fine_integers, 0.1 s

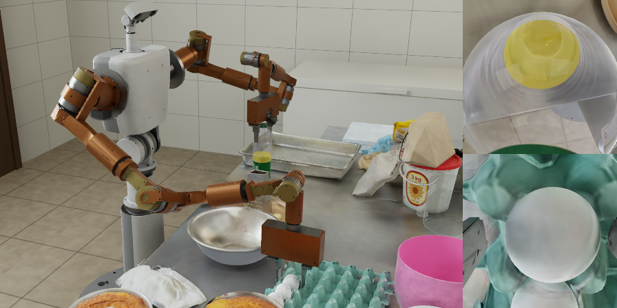R 662 -470 53, 0 -1 -100, 100 -9 0, 58. L 384 175 219, 0 1 -100, -25 -97 0, 82. Camera 940 -1676 850, -32 88 -34, 94 35 0
66224,-46997,5323,23205,21124,-86,5759,38442,17547,21859,-31110,4006,67,8166

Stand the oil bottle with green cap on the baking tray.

66190,-46895,5448,23260,21085,-62,5102,38452,17536,21817,-31110,4001,58,7479
